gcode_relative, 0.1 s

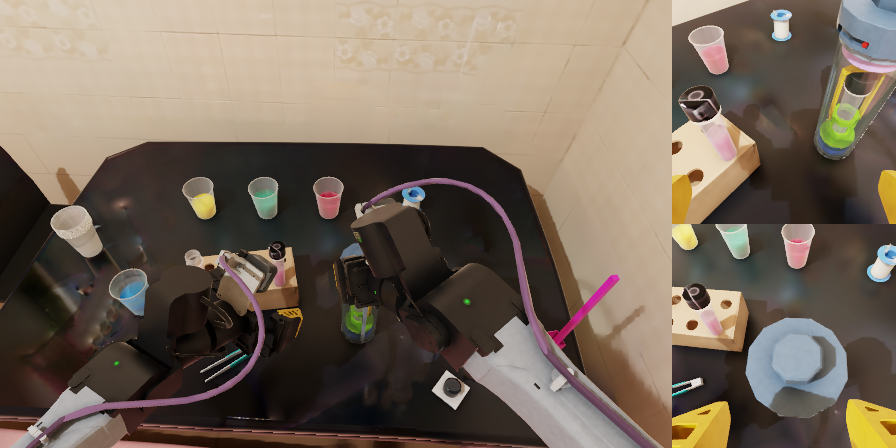R 288 -57 278, 69 25 -68, 32 -95 -2, 56. L 270 94 207, 72 -51 -47, -57 -82 0, 93. Camera -61 -31 788, 64 4 -77, 7 -100 0

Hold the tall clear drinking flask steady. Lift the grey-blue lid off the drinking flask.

T1 G91 G1 X0.0 Y-0.2 Z-0.8 A-0.1 B0.2 C0.0 S54.7
T2 G91 G1 X1.4 Y-10.5 Z-2.0 A-1.9 B-2.5 C-1.6 S93.0
